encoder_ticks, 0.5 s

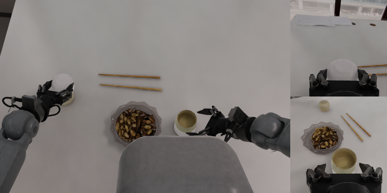R joints 37 25 -115 106 68 1 -10, 434 -161 109, 34 61 -72, 87 -49 0, 88. L joints 54 -41 -8 -91 -52 24 -1, 588 296 116, 81 -26 -53, -24 -96 11, 74. Camera -45 6 1373, 42 0 -91, -1 -100 0
2464,2327,742,3257,2818,2060,1935,88,2663,1577,1955,1011,1460,2318,2040,74

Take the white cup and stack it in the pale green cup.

2385,2354,801,3072,2969,2323,1682,89,2618,1488,1926,970,1168,2426,1940,33
